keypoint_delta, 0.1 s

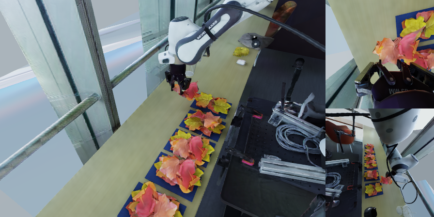R 73 591 770, 3 100 -3, 75 -4 -66, 55. Camera 682, 0 68 73, 100 0 0

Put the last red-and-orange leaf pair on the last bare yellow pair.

R537498483523499506499502530
